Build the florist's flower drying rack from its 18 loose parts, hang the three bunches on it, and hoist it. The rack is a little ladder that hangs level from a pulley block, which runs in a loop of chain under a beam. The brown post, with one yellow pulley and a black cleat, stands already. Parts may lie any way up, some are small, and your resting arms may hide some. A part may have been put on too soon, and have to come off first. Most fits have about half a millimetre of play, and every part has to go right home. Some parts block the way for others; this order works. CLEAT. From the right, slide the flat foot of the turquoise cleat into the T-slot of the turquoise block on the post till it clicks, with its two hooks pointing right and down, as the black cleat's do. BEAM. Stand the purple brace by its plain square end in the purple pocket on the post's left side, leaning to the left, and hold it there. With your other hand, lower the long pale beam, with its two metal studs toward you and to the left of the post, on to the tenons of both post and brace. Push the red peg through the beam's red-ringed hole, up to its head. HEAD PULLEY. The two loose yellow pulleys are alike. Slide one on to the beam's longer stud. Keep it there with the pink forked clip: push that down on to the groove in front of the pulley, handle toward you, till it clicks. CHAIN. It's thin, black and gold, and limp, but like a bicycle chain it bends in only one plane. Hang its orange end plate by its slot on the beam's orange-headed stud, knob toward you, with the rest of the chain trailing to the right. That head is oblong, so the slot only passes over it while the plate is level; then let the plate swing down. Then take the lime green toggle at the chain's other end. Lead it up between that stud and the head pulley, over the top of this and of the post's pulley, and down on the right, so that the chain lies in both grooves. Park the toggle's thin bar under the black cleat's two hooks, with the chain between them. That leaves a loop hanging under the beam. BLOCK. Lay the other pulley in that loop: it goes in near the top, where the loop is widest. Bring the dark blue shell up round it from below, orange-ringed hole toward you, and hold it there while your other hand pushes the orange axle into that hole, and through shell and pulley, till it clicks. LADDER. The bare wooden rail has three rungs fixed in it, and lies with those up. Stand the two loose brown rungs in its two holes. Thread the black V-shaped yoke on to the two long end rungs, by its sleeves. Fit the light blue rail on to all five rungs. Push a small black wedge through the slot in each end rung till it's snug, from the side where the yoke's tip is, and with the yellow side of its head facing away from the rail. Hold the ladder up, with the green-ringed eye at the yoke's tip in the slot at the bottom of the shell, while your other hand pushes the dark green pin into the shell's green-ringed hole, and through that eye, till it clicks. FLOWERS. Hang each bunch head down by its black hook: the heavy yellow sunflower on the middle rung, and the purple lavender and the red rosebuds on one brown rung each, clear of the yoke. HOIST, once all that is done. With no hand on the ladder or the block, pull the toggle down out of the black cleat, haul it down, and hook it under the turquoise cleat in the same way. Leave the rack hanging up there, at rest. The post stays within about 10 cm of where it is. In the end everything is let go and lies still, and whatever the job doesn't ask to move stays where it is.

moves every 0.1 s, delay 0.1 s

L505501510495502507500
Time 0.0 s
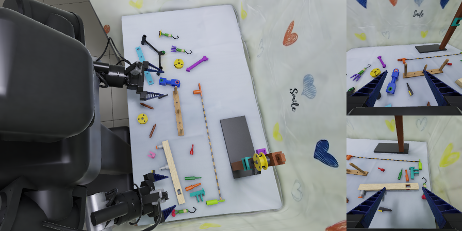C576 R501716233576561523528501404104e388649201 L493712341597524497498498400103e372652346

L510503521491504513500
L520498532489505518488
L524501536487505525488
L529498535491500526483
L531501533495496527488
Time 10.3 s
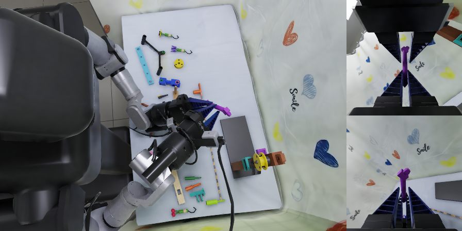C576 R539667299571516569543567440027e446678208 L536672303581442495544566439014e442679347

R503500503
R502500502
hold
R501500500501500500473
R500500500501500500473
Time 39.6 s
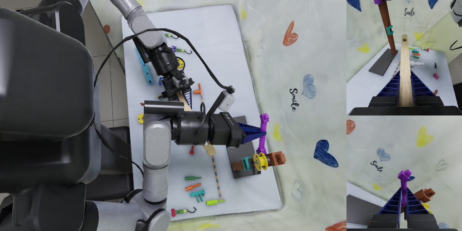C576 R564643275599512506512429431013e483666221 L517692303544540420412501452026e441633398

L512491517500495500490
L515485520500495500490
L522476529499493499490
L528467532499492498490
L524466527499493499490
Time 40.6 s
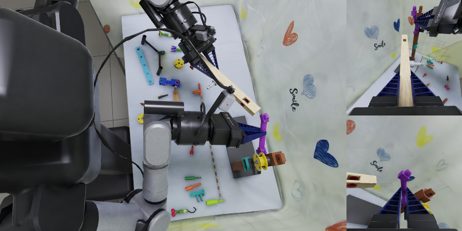C576 R564643275599512506512429431013e483666221 L538659325560537429424500435026e438614402

L515447503499499498490
L518446504e506473497
L518446504500498499490e508476496
L518453501500499499490
L517459495501502499490
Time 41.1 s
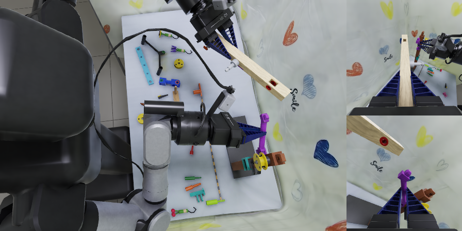C576 R564643275599512506512429431013e483666221 L546632326562536430425500434026e443602400

L518469486501506500490
L519475480501508500490
L518487475502510501490
L518493471502512501490
L513497480501508501490
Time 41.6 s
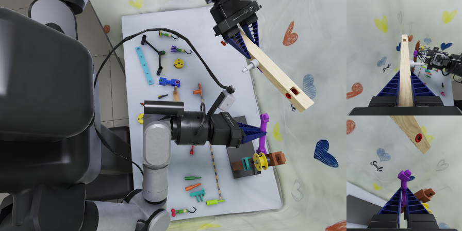C576 R564643275599512506512429431013e483666221 L554621316551539423416501446026e459605394

L513499480502508501490
L515503473503512501490
L513503473502511502490
L512503477501509502490
L511504476501510501490
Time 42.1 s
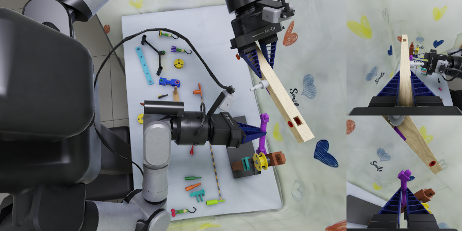C576 R564643275599512506512429431013e483666221 L560622303534543416407501463026e477608381

L509504477501508501490
L506503482501506501490
L502505486501505501490
L501505488500504501490
L501503490500504500490
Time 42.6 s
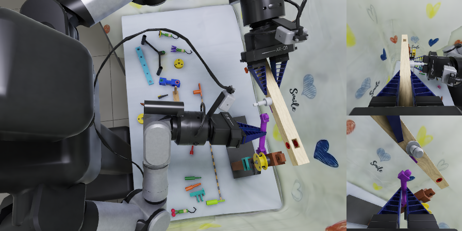C576 R564643275599512506512429431013e483666221 L563624293521545413403500476026e487608369

L500502492
L500502494500502500490
L500503493
L500502493499502501490
L500502494
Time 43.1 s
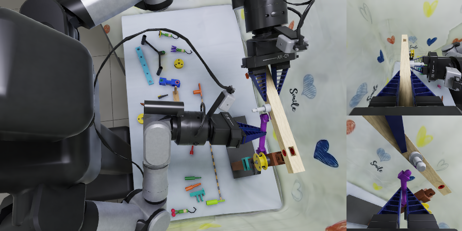C576 R564643275599512506512429431013e483666221 L562626289517545413402501481026e489608365

L500501495500501500490
L500501496e501494497
L500501498e501494498
hold
hold
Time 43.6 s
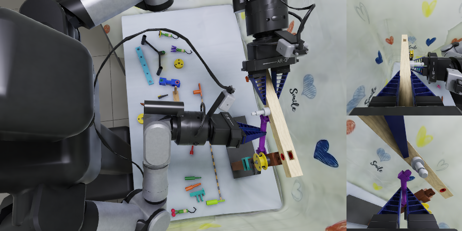C576 R564643275599512506512429431013e483666221 L562626287516545412402500482026e490607364

hold
R502501498
R503501497
R504502496
R504503496
R505503495501501500490
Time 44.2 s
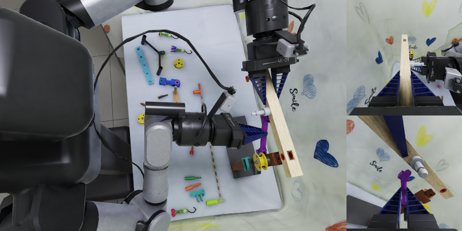C576 R565643274599511506512429430013e483666220 L562626287516545412402500482026e490607364

R505503495
R503502497
R501501498
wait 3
R500501498
R500501498
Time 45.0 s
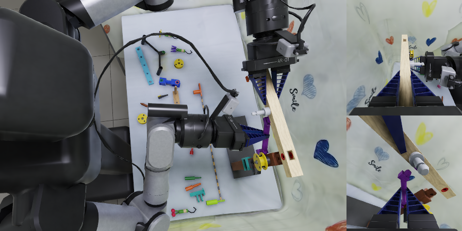C576 R566644273599511505512430430013e483666219 L562626287516545412402500482026e490607364

hold
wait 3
R500502500
R500503500
R500503500
R500504500
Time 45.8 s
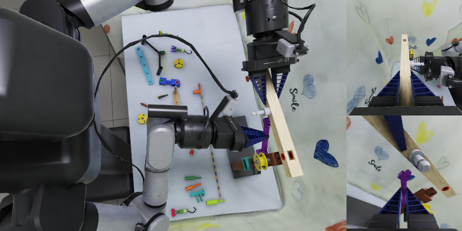C576 R566645273599511505512430429013e482666219 L562626287516545412402500482026e490607364

R500504500
R501504500
R501504500
R500505500
R500503500
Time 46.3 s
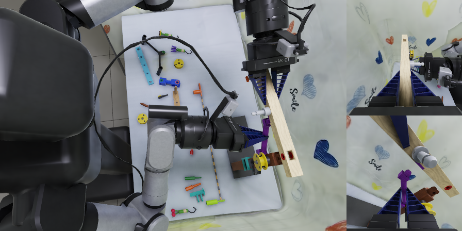C576 R567646273599511505512430429013e482667218 L562626287516545412402500482026e490607364

R500502500
R500502500
R500503500
R500502500
R500500500
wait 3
L500501499
L500503499500501500490
L500504499
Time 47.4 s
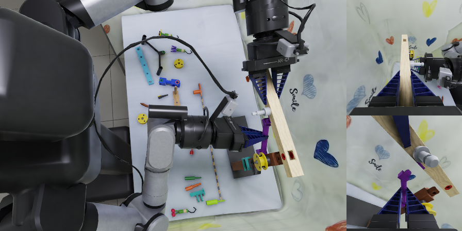C576 R567646273599511505512430430013e482667218 L562626287516545412402501482026e490607364

L500505498
L499503498
L499502498
L499501498
L499501499
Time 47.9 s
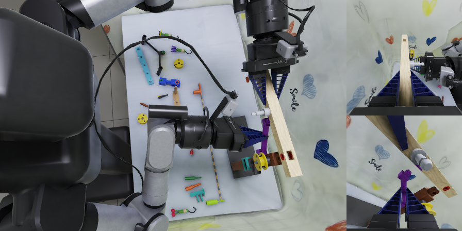C576 R567646273599511505512430430013e482667218 L563628287515545412401501483026e490608363

L499501499
L499501499
L499501499
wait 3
L499502499
L499503499
L500504500
L500505501
L500507502
L501508502
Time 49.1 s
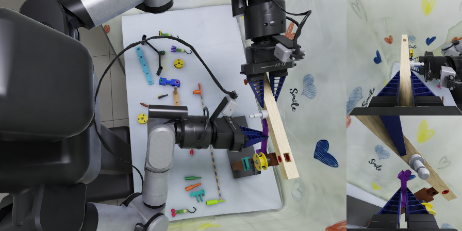C576 R567646273599511505512430430013e482667218 L562629286515545412401500483026e490609364

L500500500
L500500500500500500490
hold
hold
hold
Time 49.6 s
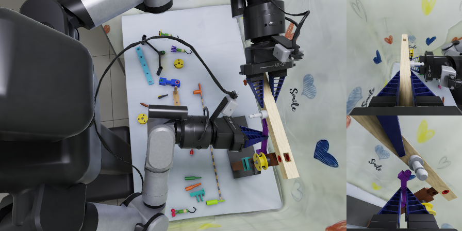C576 R567646273599511505512430430013e482667218 L562630286515544412401500483026e490609364

hold
L501500501
L501499501
L501498502
L501497502
L501498501
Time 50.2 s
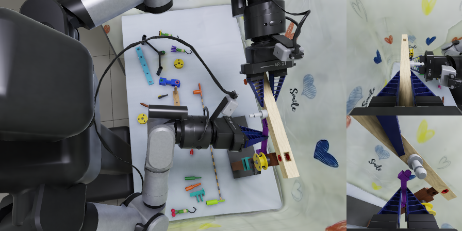C576 R567646273599511505512430430013e482667218 L562630287515544412401500483026e490609364

L501498500
hold
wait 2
L500501500
L500503500
L500506500
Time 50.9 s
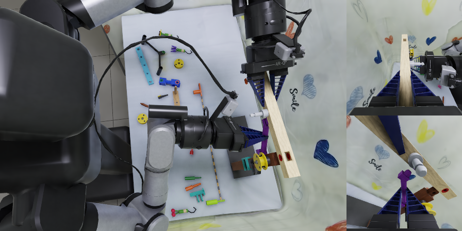C576 R567646273599511505512430430013e482667218 L562629287515544412401500483026e490609364

L500507500
L500504500
L500505500
L500507500
L500506500
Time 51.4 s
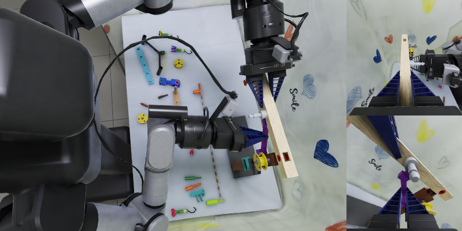C576 R567646273599511505512430430013e482667218 L562632287515544412401501483026e490610364

L500505500
L500507500
L500506500
L500503500
hold
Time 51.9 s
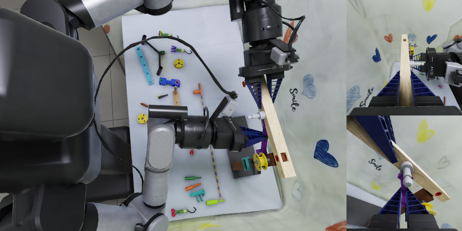C576 R567646273599511505512430430013e482667218 L562634287515544411401500484026e490612365

L500502500
hold
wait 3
R500500500500500499509
R500499499
R500499499500500500514
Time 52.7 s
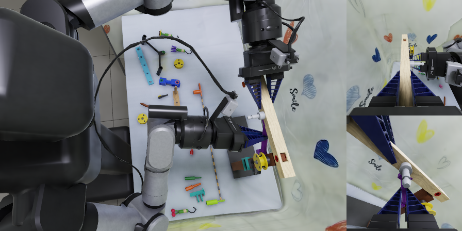C576 R567646273599511505511430430013e482667218 L562634287515544412401501484026e489612365

R500498499500500500511
R501497499 L500501500
R501497499 L500502500
R501497499 L500503500
R501497499 L500503500501500500490
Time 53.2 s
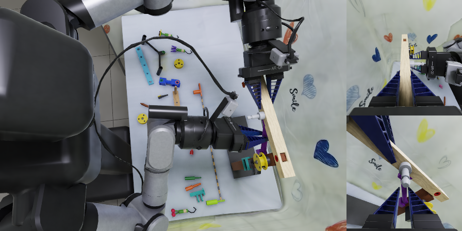C576 R566646272599512505512430430025e482667218 L562635287515544412401500483026e489612365

R500498500 L500503500
Re504497497 L500503500
Re504497497 L500503500
L500500500
R500500500
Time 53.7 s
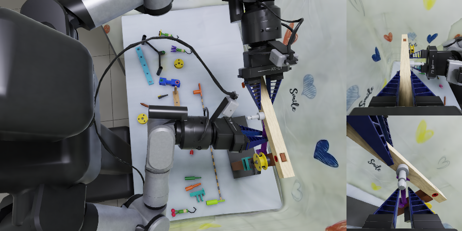C576 R567646272599511505511430430025e483666217 L562635287515545412401501483026e489612365

hold
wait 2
R491499499
R482498499
R477504499501499503500 L500500501501500500490
R475510500502498507500 L500500501502500500490
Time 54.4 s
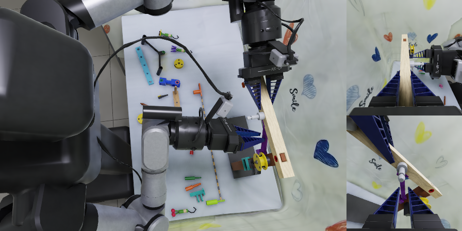C576 R562646272599512505512430429025e481667217 L562635287515545412401501483026e489612365

R480521499503498513500 L500500501501500500516
R486529497504498517500e485510508 L500500501501500500516
R489531492505500517500e483511507 L500500501501500500511
R488532491506501516500
R492522493504501511500
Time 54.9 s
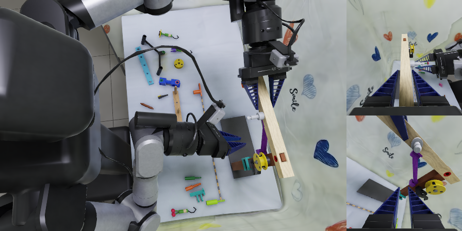C576 R553659270593536510531441426025e475671219 L562635287515546413401501484040e490611364

R492522491504503509500 L500494500
R490529489506504511500 L500488501499500500500
R490531489506504511500 L500485501
R490529487506506508500 L500485501
R489530485507507507500 L500485500498500500500
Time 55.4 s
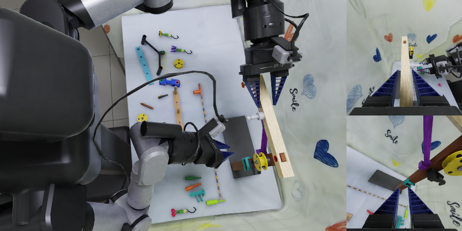C576 R548673265585552509536454419025e468674218 L562631287515546413401501483040e490609364

R489531485507506507500 L500485500
R493520489504504505500 L500490500e499490501
R493519487504505503500e488501486 L500494499e499492501
R491525484506506502500e480502480 L501501502
R488531483506506503500
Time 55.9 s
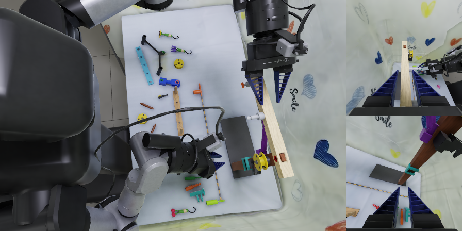C576 R543686258581559506531467411025e458677213 L562627287515545412401500483040e490606364

R491521488504505503500
R492519486504504501500
R491524482506505499500
R487530478506506501500
R491520486504504501500e481496484
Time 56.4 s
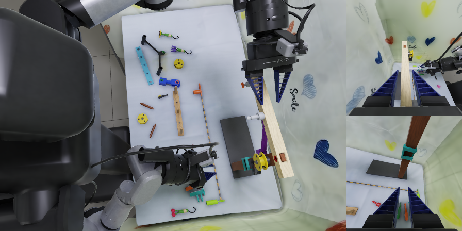C576 R538698251580559506523478405025e444677204 L562627287515545412401500483040e490606364

R491520485504503500500
R488524483506503498500
R485530477505504499500
R489520485503502500500
R489520485503501499500
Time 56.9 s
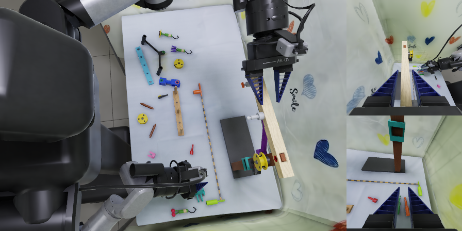C576 R533709243582557507517487402025e429673195 L562626287515545412401500483040e490606364

R487523482505500497500
R482530476504500498500
R488520483
R488519485502498499500 Le499494501
R488518486504497497500 Le499494501
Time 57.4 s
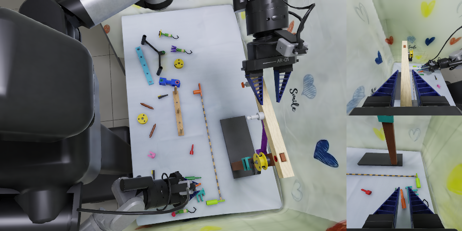C576 R527719236584554511517494402025e418666189 L562626287515545412401500483040e490606364

R485521483502498499500
R489516487502498499500
R492513489501498499500
R494510491
R495508493500499500500
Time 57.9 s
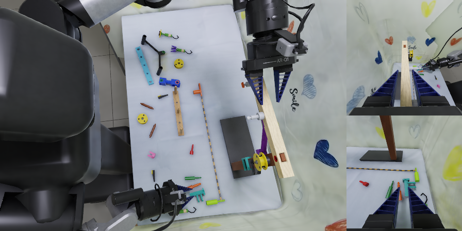C576 R521726230585549518522499402025e410661187 L562627287515545412401500483040e489605364

R495506495501498499500
R495506495
R496506495
R497505496501499500500
R498504497
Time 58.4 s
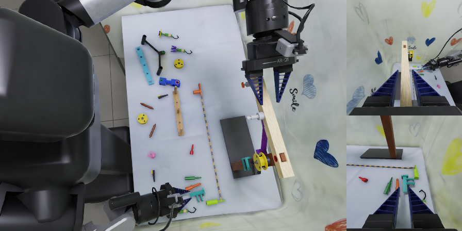C576 R519729229585548521524500403025e408660188 L562627287515545412401500483040e489605364

R498504496
R497504497
R497504497500499500500
R499502498
R500501497
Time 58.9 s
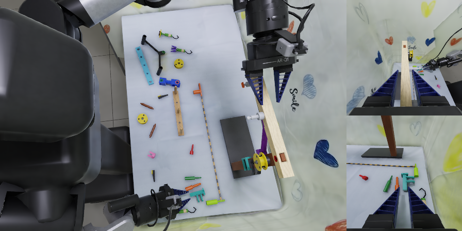C576 R518730228585548523526501403025e407659188 L562626287515545412401500483040e489604364

R500501498e497501504
Re497501504
hold
hold
hold
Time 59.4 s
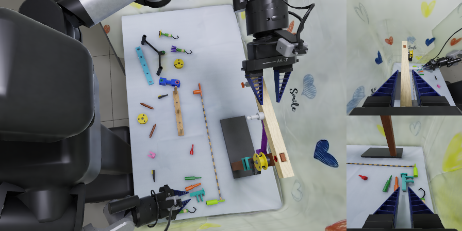C576 R518730227585548523526501403025e407660188 L562626287515545412401500483040e489604364

hold
hold
hold
hold
hold
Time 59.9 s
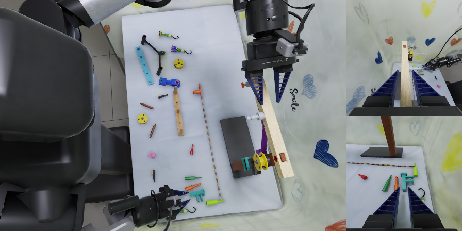C576 R518730227585548523526500403025e407660188 L562626287515545412401500483040e489604364

hold
R504507501
R507512501
R508512501
R505507500
R504505500500500499500
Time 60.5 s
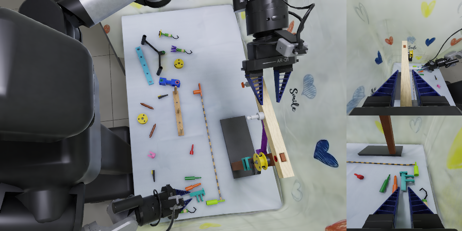C576 R520735227585548523526501403025e409662190 L562626287515545412401500483040e489604364

R505505501
R505506501
R504504500
R504503500
R504503501
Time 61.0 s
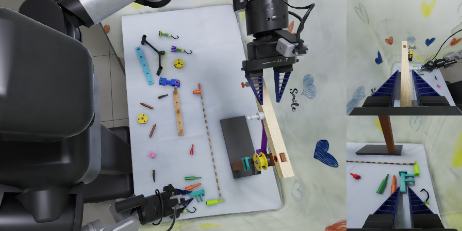C576 R522737228585547523525501403025e411664192 L562626287515545412401500483040e489604364

R504503502
R503504501
R502503500
hold
hold
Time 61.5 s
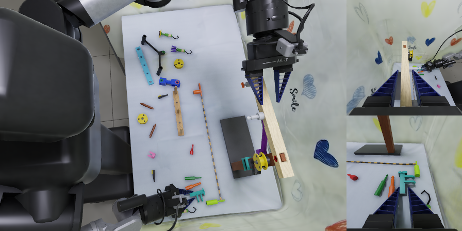C576 R524739228585547523526501403025e412666193 L562626287515545412401500483040e489604364

R499501500500500500475
R499501500500500500475
R500500500499500500487
R500500500499500500487
R500500500500500500487
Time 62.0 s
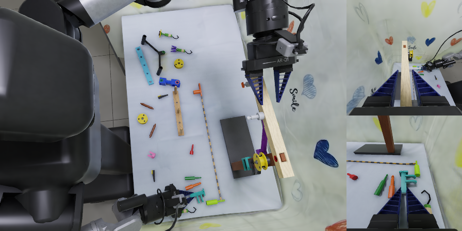C576 R523739228585547523526500403013e412666193 L562626287515545412401500483040e489604364

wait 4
R500492500
R500483500
R508470505498503498490
R516463509496506498490
R524457516494509497490
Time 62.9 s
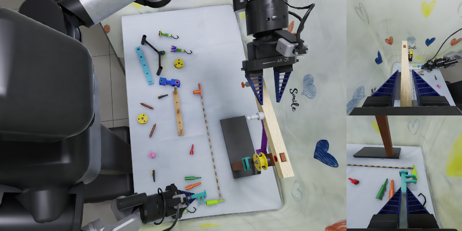C576 R525731228586548518522497402013e413665192 L562626287515545412401500483040e489604364

R530454519492511497490
R531452523494509499490
R530452522496507501490
R530453522500502503490
R531453522504498504490
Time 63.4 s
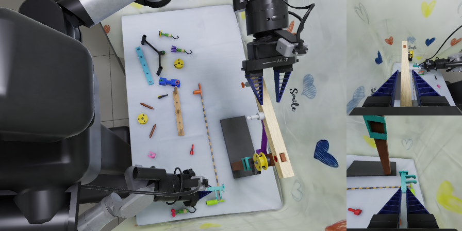C576 R539710236586551498506485401013e426674202 L562626287515545412401500483040e489604364

R535452517507496505490
R536454517510494505490
R528465508507496502490e547494493
R518478503505497501490e529493492
R509490502503498501490
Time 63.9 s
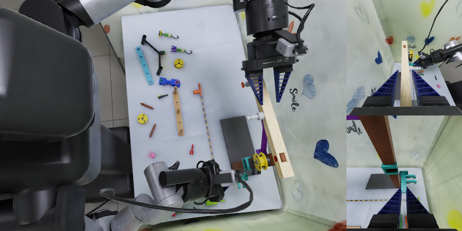C576 R553691244581558512515499401013e452676203 L562626287515545412401500483040e489604364

R506493499
R502498500
R501498500
hold
hold
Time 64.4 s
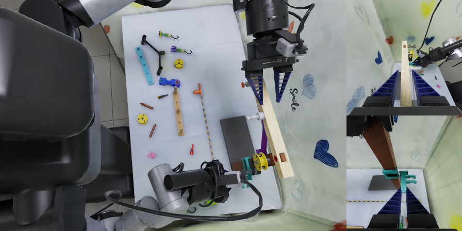C576 R555689245580558513516501401013e455675202 L562626287515545412401500483040e489604364

hold
hold
hold
hold
hold
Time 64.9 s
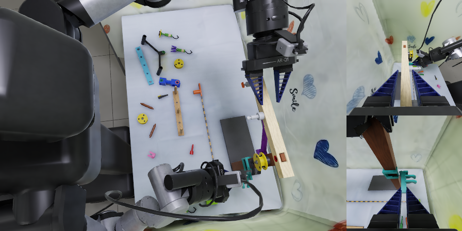C576 R555689245580558513516501401013e455675202 L562626287515545412401500483040e489604364

hold
hold
hold
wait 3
R500499500501499501490
R500499501
